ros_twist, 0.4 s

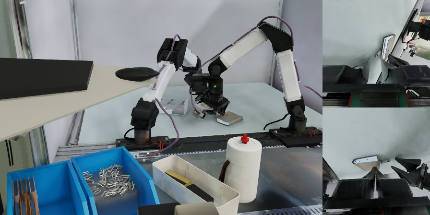R 182 -57 40, 28 -16 -95, 84 51 17, 0. L 273 -42 29, -47 -59 -66, -53 -41 74, 31. Camera -1033 393 534, 93 -14 -35, -15 -99 0

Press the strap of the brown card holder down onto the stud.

right_twist: {linear: {x: -0.012, y: 0.004, z: -0.025}, angular: {x: 0.03, y: 0.06, z: 0.00}}
right_gripper: {position: 0.000}
left_twist: {linear: {x: -0.022, y: -0.014, z: -0.007}, angular: {x: 0.00, y: 0.00, z: 0.00}}
left_gripper: {position: 0.030}
